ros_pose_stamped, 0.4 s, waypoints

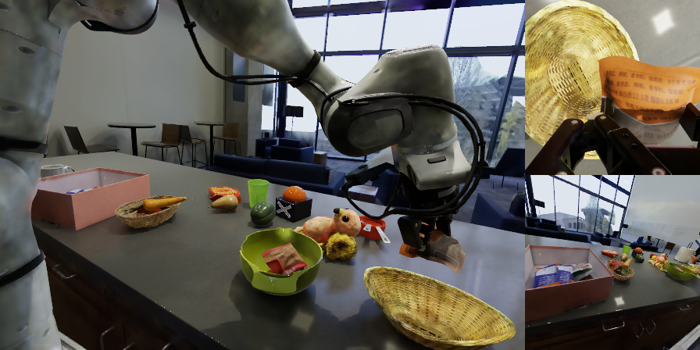R 398 -565 162, 29 -28 -91, 75 -53 40, 63. Camera -127 -444 382, 89 39 -23, 41 -91 4
pose: {position: {x: 0.3975, y: -0.5649, z: 0.1616}, orientation: {x: 0.872, y: 0.444, z: 0.068, w: 0.194}}
gripper: {position: 0.0633}

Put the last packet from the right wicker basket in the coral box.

pose: {position: {x: 0.4191, y: -0.3874, z: 0.1782}, orientation: {x: 0.778, y: 0.597, z: 0.034, w: 0.192}}
gripper: {position: 0.0626}
